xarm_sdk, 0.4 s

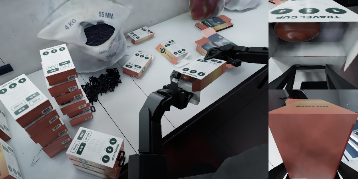R 404 -229 281, 0 100 6, 32 -5 95, 54. L 352 -52 254, 1 -94 -35, -95 -12 29, 51. Camera 77 399 832, 54 -37 -75, -58 -82 -1
right.set_servo_cartesian([404.1, -229.2, 280.6, 86.5, -18.3, -178.7])
right.set_gripper_position(463)
left.set_servo_cartesian([351.6, -51.7, 254.0, 140.3, -62.8, -46.4])
left.set_gripper_position(436)

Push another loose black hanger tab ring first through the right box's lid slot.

right.set_servo_cartesian([402.0, -226.7, 281.1, 86.3, -18.1, -178.1])
right.set_gripper_position(425)
left.set_servo_cartesian([348.8, -55.2, 255.1, 137.1, -63.1, -43.7])
left.set_gripper_position(365)
